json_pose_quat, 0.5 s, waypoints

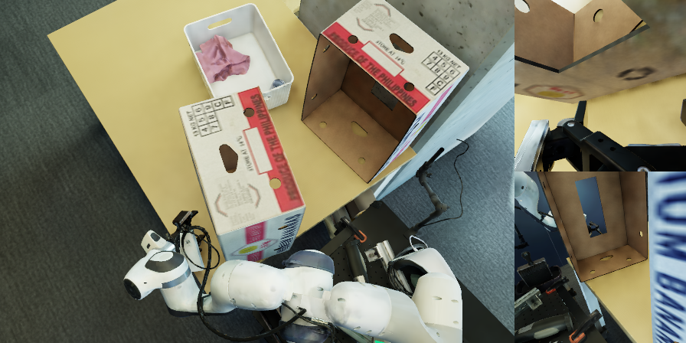R 642 287 74, 28 -76 -59, -69 26 -67, 89. Camera 241 366 1509, 28 -22 -93, -61 -79 1
{"arm": {"position": [0.642, 0.287, 0.074], "rotation": [0.055, 0.406, -0.793, 0.450], "gripper": 0.089}}

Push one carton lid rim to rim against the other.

{"arm": {"position": [0.642, 0.284, 0.071], "rotation": [0.065, 0.411, -0.785, 0.459]}}
